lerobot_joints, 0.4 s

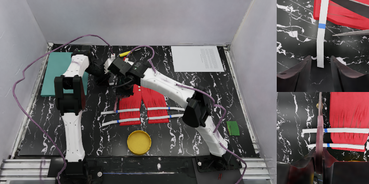R joints 53 132 131 -66 7 61, 317 114 137, 35 23 -91, -11 -95 -28, 9. L joints -4 136 114 -63 43 80, 467 179 41, 3 -68 -73, -100 -7 2, 34. Camera -171 92 945, 52 -7 -85, -10 -100 2
{"right_j1.pos": 52.8, "right_j2.pos": 131.6, "right_j3.pos": 130.6, "right_j4.pos": -65.5, "right_j5.pos": 7.0, "right_j6.pos": 60.5, "right_grip.pos": 10, "left_j1.pos": -3.6, "left_j2.pos": 136.3, "left_j3.pos": 114.0, "left_j4.pos": -62.6, "left_j5.pos": 42.7, "left_j6.pos": 79.7, "left_grip.pos": 37}

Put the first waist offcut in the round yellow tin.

{"right_j1.pos": 52.8, "right_j2.pos": 131.6, "right_j3.pos": 130.6, "right_j4.pos": -65.5, "right_j5.pos": 7.0, "right_j6.pos": 60.5, "right_grip.pos": 0, "left_j1.pos": -3.5, "left_j2.pos": 136.1, "left_j3.pos": 113.7, "left_j4.pos": -62.4, "left_j5.pos": 42.5, "left_j6.pos": 80.0, "left_grip.pos": 38}
